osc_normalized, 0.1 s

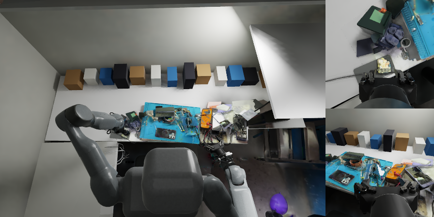R 295 -324 206, 79 24 -57, 28 -96 -2, 89. L 378 286 56, 3 2 -100, -50 -87 -3, 59. Camera 26 -20 1382, 39 0 -92, -2 -100 -1

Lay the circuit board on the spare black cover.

[0.000, 0.000, 0.000, 0.000, 0.000, 0.000, -1.00, -0.016, 0.002, 0.070, 0.002, 0.000, -0.004, -0.33]
